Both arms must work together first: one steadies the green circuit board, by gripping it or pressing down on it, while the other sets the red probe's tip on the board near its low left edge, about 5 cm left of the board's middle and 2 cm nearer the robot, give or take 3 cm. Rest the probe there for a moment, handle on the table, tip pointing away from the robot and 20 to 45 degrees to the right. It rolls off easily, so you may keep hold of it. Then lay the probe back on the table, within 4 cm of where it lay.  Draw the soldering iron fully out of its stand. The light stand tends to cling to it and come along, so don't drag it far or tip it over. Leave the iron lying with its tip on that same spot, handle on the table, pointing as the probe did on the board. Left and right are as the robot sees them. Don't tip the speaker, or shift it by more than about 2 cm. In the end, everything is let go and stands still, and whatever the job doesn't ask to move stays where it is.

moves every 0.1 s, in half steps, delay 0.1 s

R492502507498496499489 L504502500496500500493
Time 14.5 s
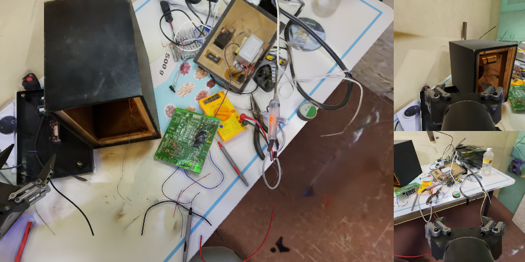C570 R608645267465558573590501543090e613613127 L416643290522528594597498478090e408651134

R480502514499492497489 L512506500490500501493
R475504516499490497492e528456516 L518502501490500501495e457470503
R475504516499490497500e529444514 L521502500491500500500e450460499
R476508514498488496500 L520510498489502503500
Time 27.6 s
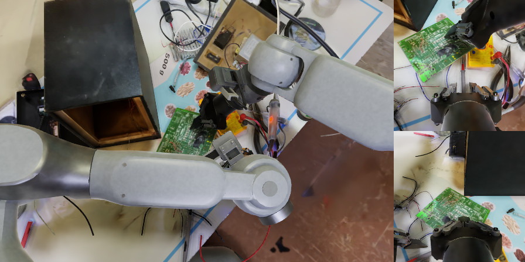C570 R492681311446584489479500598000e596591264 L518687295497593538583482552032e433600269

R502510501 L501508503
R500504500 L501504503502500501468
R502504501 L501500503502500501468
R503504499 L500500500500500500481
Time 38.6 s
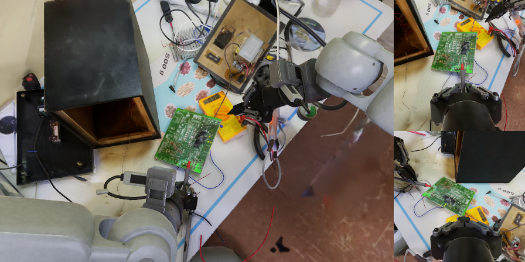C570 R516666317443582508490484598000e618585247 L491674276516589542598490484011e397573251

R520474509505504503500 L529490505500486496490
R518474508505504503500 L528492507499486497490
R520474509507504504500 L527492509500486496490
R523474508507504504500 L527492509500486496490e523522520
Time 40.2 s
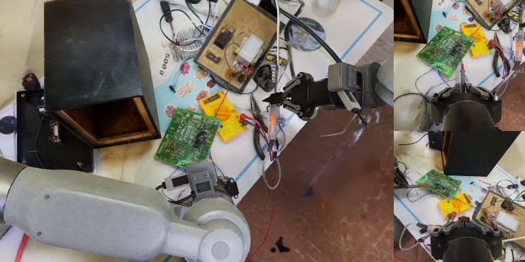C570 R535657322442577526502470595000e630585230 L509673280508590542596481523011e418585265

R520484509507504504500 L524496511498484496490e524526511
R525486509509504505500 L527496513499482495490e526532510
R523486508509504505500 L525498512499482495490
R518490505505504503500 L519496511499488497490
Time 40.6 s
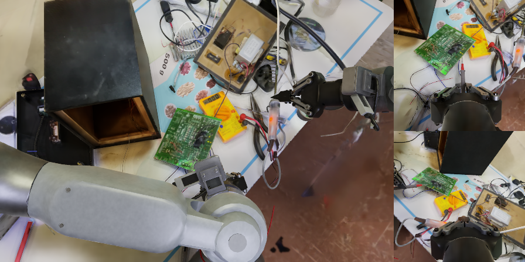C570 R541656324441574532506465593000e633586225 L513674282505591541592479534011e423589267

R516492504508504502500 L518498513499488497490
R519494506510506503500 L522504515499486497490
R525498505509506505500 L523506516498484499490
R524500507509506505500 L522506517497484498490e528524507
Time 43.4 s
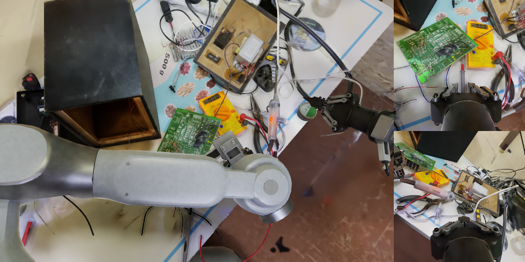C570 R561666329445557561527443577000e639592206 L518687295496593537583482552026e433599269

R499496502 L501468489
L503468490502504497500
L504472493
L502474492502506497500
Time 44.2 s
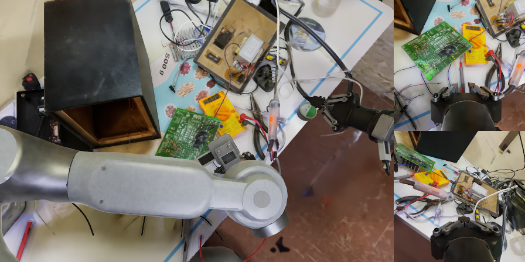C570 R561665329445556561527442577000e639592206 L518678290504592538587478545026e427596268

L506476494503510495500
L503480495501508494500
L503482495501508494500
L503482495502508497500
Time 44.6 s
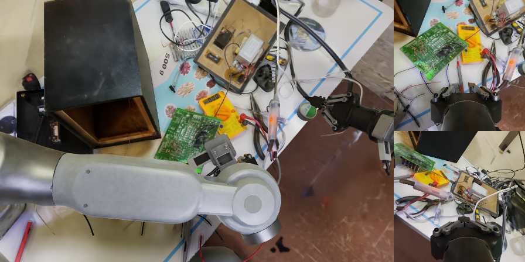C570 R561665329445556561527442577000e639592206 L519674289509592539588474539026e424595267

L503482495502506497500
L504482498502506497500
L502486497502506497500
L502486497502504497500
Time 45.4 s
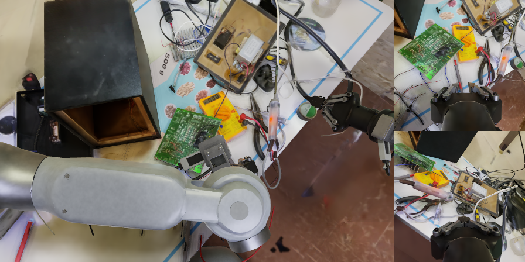C570 R561665329445556561527442577000e639592206 L520670287515591539590471533026e419594266

L504486498502504497500
L501486498502504497500
L502486497502506497500
L502488497499506497500
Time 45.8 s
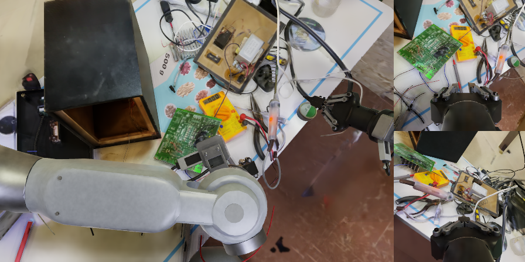C570 R561665329445556561527442577000e639592206 L520668286518591539590470530026e418594265

L504488498
L503490502502502497500
L501492503
L499494502
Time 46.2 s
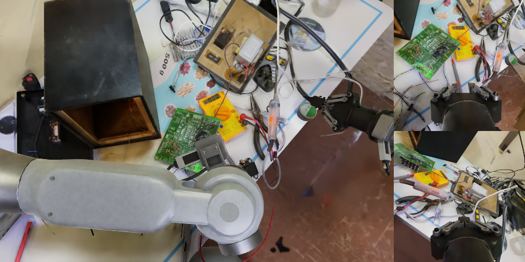C570 R561665329445556561527442577000e639592206 L520667286519591538591469529026e416593265

L502496501
L502496501
L502496501
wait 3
R493508508 L506496510501504498500
R487514515 L511492518500510496500
R484520516 L509492524498510492500
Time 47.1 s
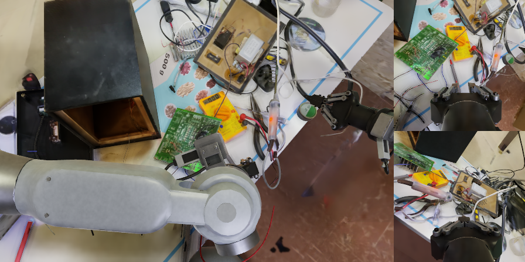C570 R560665331445556562527442577000e639592208 L522666287523590538591467524026e415594264

R487524515 L509494524498508492500
R487524515 L509494524497508494500
R489518507 L507496516498506496500e491520495
R489518507 L505496519499506495509e490524494
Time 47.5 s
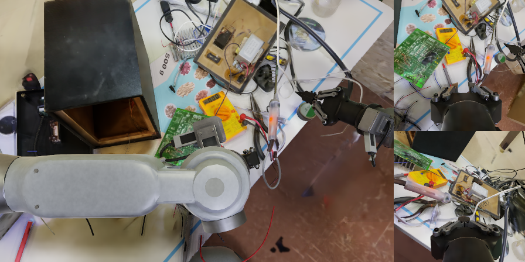C570 R557669334445556562527442577000e637593214 L524664292530589535591462518026e412595262

R488520514 L511498518498508492509
R484524516 L509494524500508493506
R484524516 L509494521499510495500
R485524514 L510494522497510494500
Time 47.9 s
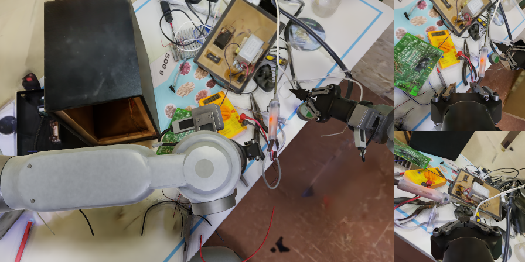C570 R554672338445556562527442577000e636593218 L526662295537587532590458510034e410598261

R491518508e492492523 L506498517499504495500
R491518508500500500500e492490523 L503498518499504495500e494518494
R488518514 L508496518499510495500e494520494
R484520516 L510494527498508492500
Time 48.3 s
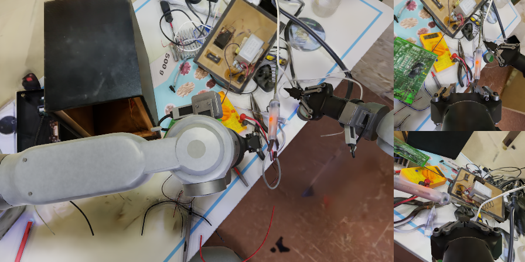C570 R552675341445556562527442577000e634593223 L528661298543586528589454505034e408600260

R486522517 L511494525498508492500
R487524515 L508494526498508492500
R491518508 L505496519499506495500
R491518508 L503498518498506496508
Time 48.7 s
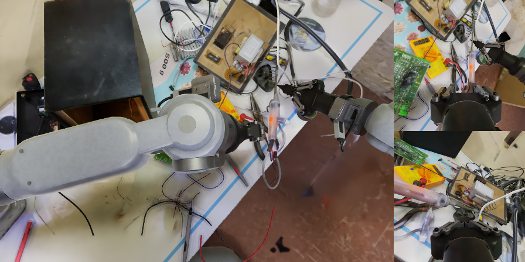C570 R549678344445556562527442577000e631593229 L530659302549584525586450499034e407601260

R488520514 L510496519499508495508
R482522515e481494533 L511494525500508493506
R484522516e481492533 L512496523498510492500
R487520515 L511496525497510494500
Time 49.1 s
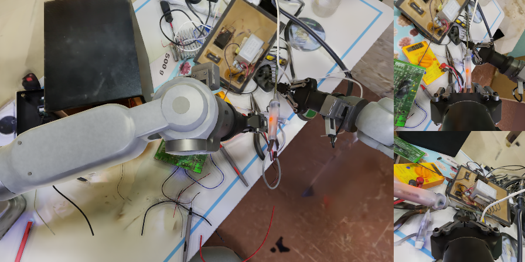C570 R545682348445556562527442577000e628594234 L533658307556581519583445492042e408602260

R494514510 L508498518498506496500
R498514503500498500500 L511502518499504497500
R500512500 L513506517499504497500
R500514500 L512508519499504497500
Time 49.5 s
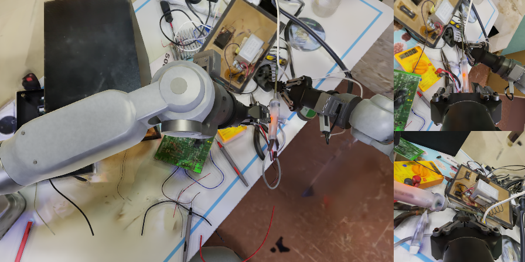C570 R545683349444556562527442577000e627594236 L535657310558580517581443489042e409603261

R498512499 L509506517499504497500
R498512499e494490510 L509506517498502496500
R498510499e493490512 L510506515e509488505
R498508499 L509506512499502497500e508482507
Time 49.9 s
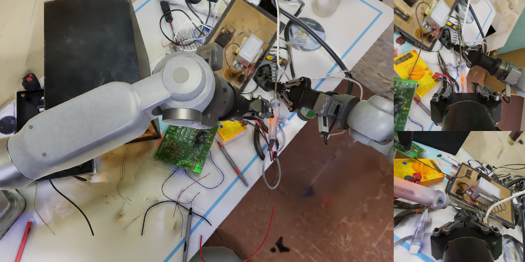C570 R545685349444556561527442577000e626593238 L537658313561578515579440487042e411603262

R500506500 L504506509
R498506499 L501510510
R499506497 L505508507
R499508497 L506510506
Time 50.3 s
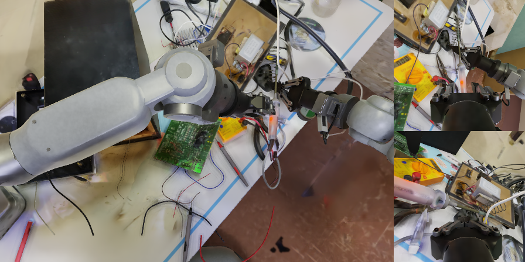C570 R545685349444556562527442577000e625593238 L538659314561578515579440487042e412601262

R499508497 L506510506
R499508497 L504512505
R499506497 L504512505e509490505
R499506497e496492507 L506512506e509488505
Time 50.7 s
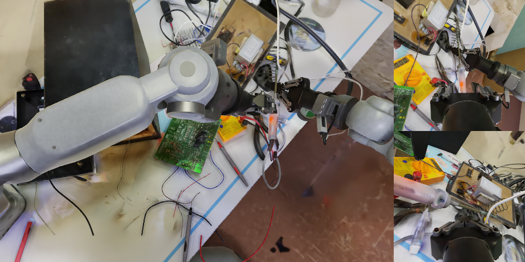C570 R544686349444555562527442577000e625593239 L539660315561578514579440486042e414601263

R501506498e495490509 L505510507
R501508498 L505508507
R501508498 L503510506
R501508498 L504510505
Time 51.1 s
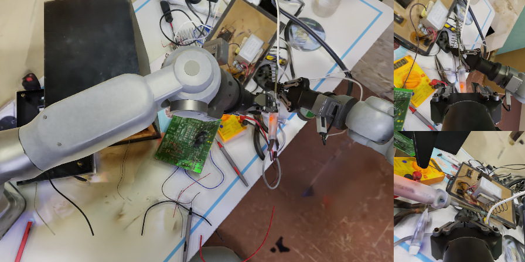C570 R544686350444555562527442577000e625592239 L540661317561578515579440486042e414600263

R502508497 L502510504
R502508497 L502508501
R502508497 L502506501
R502508497 L502506501
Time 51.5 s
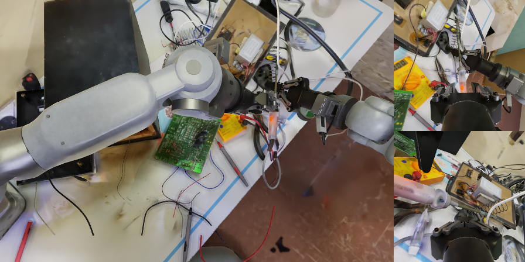C570 R544686350444555562527441577000e624592239 L540662317561578515579440487042e415601264

R502508497 L500506500
R502508497 L500506500
R502508497
R502508497
R502508497
R502508497
R502508497
R502508497
R502508497
R502508497
R503508495 L507510500
R503508495 L516520500
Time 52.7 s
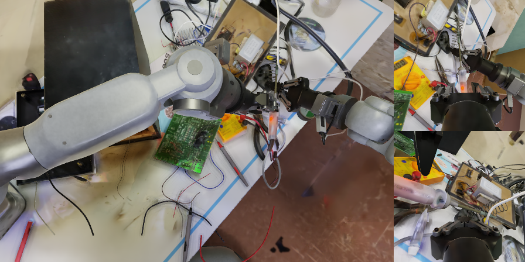C570 R544686350444555562527441576000e624592239 L542663317561578515579440487042e417602264

R502508497 L521526500
R502506497 L520524502
R502506497 L512518502
R502508497 L508512502e509492505
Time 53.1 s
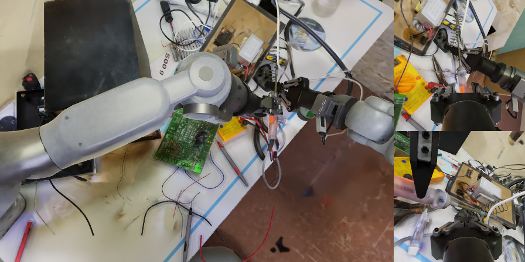C570 R544686350444555562527441576000e624592239 L545667317561578514579440486042e419603265

R502508497 L502504504500498500460e503488502
R502506497 L499498502500498500460
R502506497 L499496502500500500471
R503508495 L500496500500500500475
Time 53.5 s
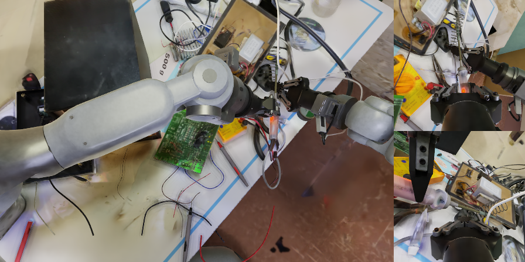C570 R544686350444555562527441576000e624592239 L545668317561578515579440487026e420602265

R502506497 L500496500500500500475
R502506497 L500496500500500500475
R502506497 L500498493
R502506497 L497498485
R502506497 L493494464
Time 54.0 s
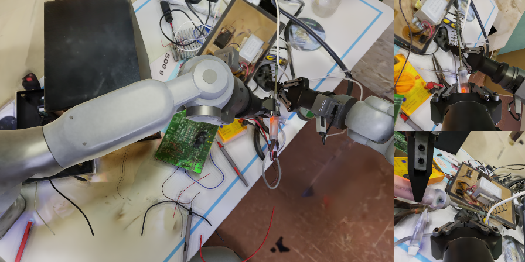C570 R544686350444555562527441576000e624592239 L545668316561578515579441487026e419602265

R502506497 L491494447
R502506497 L492492438
R502506497 L493492436
R502506497 L493492436
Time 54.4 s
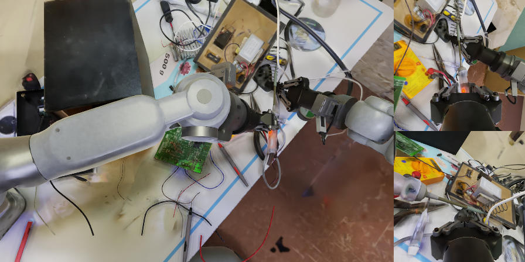C570 R544686350444555562527441576000e624592239 L543667306561578515580441488026e413602263

R502506497 L493492436
R502506497 L485494434502502501490
R502506497 L477494432502504504490
R502506497 L456498445505508507490
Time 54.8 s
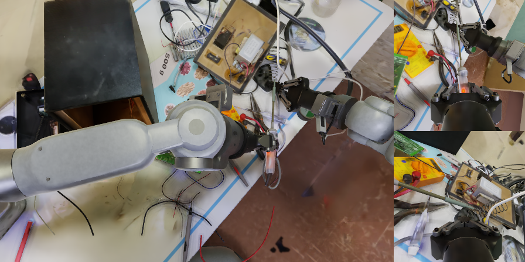C570 R544686350444555562527441576000e624592239 L540666293560579515580442487026e407601260

R502506497 L440500459507510511490
R502506497 L435502472507510511490e457470475
R502506497 L439500474507510511490e459468474
R502506497 L431502479509510512490
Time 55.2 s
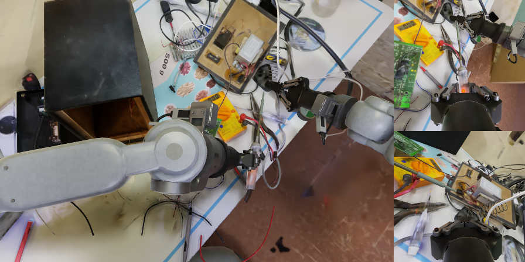C570 R544686350444555562527441576000e624592239 L525666286554583516584450477026e398596254

R502506497 L430504478509512512490
R502506497 L455504486505506507490
R502506497 L458502485505506507490
R502506497 L442504481507510511490
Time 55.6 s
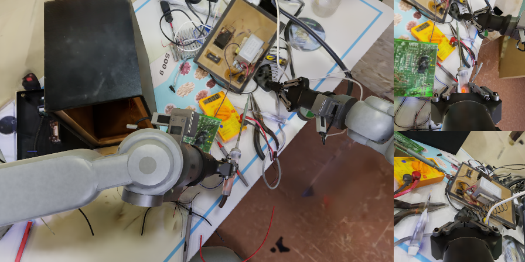C570 R544686350444555562527441576000e624592239 L516667284550585516585456470026e391593249

R502506497 L429504480508510514490
R502506497 L456502484507506508490e476478477
R502506497 L459504483505506507490e475476474
R502506497 L441508478506508510490
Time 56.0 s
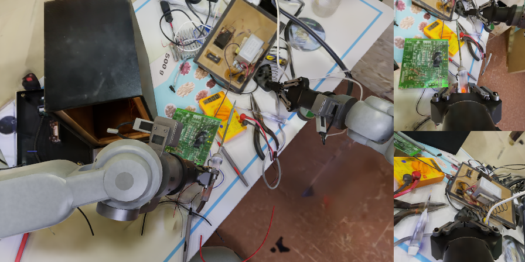C570 R544686350444555562527441576000e624592239 L505667280544588518586464463026e385590243

R502506497 L431508476507508511490
R502506497 L458504481503504506490
R502506497 L460506482504504505490
R502506497 L444508477505506507490e466478451
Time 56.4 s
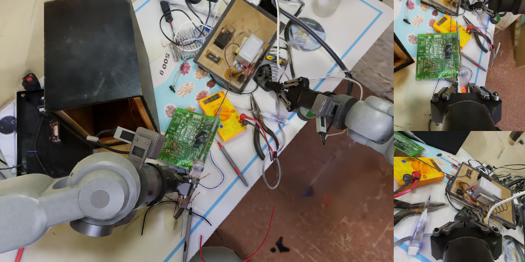C570 R544686350444555562527441576000e624592239 L493669277540589520586471458026e379588235

R502506497 L433512468504506509490e463474440
R502506497 L458506481503506506490
R502506497 L459508479502504504490
R502506497 L445510475504506505490
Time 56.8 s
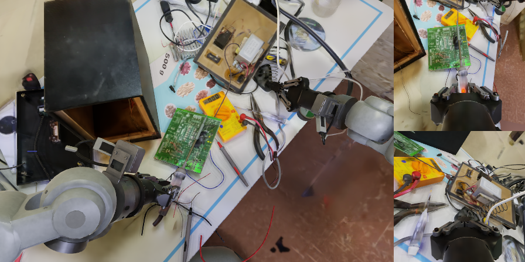C570 R544686350444555562527441576000e624592239 L481671273536591522586477454026e372585224

R502506497 L436514468503506506490e466490427
R502506497 L463510476e483480458
R502506497 L460508477501502505490
R502506497 L443510474505504507490
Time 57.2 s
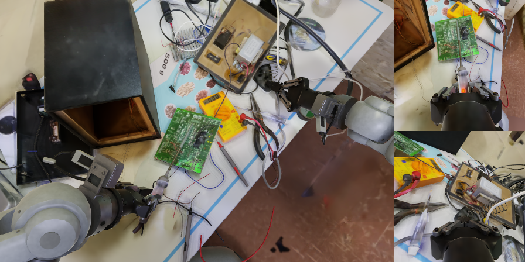C570 R544686350444555562527441576000e624592239 L472672269533592523585481451026e368583213

R502506497 L436514468503506506490
R502506497 L463508476
R502506497 L462514483501502505490
R502506497 L460520482506504506490
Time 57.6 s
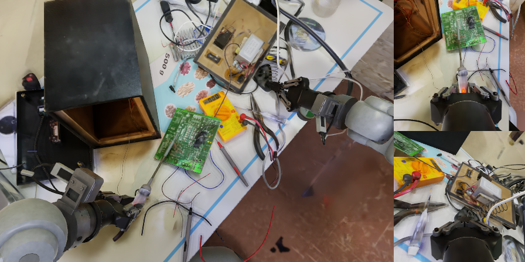C570 R544686350444555562527441576000e624592239 L462675265531592524584486448026e365579203

R502506497 L460522477502504504490
R502506497 L474516481501502503490e498482471
R502506497 L479516488502502504490
R502506497 L486518488
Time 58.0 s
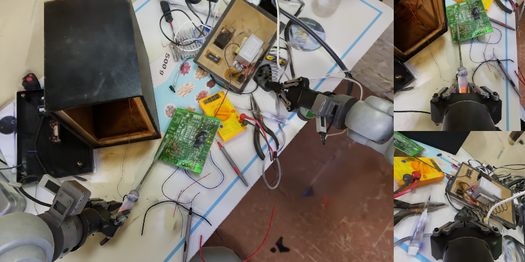C570 R544686350444555562527441576000e624592239 L455679262528592526583490445026e364576196

R502506497 L490518490499502502490e503486499
R502506497 L491514492e507472508
R502506497 L489512496502502504490
R502506497 L489512496
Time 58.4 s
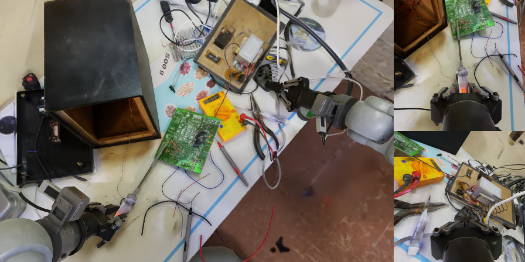C570 R544686350444555562527441576000e624592239 L453682261527593526583492444026e365574196

R502506497 L493512492e507474508
R502506497 L495512493499502502490e512458519
R502506497 L491508495
R502506497 L498502496
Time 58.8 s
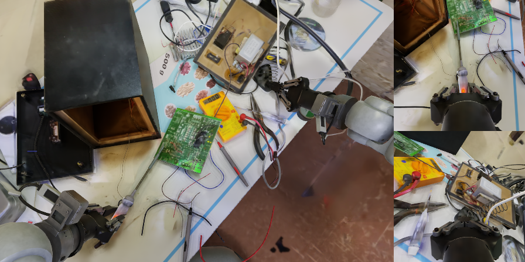C570 R544686350444555562527441576000e624592239 L452683260526593526582493444026e366571197

R502506497
R502506497
R502506497
R502506497
